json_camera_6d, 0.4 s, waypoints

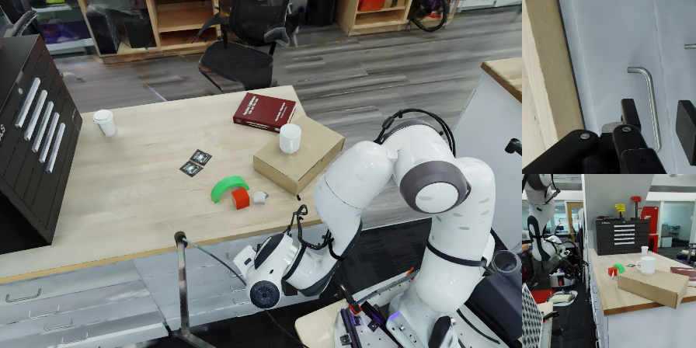R -2 279 1147, -3 1 100, -4 100 -1, 28. Camera 1057, 0 -66 -75
{"arm": {"position": [-0.002, 0.279, 1.147], "rotation": [0.999, 0.036, 0.026, -0.036, 0.999, -0.009], "gripper": 0.028}}

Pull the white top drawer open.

{"arm": {"position": [-0.047, 0.309, 1.228], "rotation": [0.978, -0.159, 0.138, 0.137, 0.978, 0.160], "gripper": 0.028}}
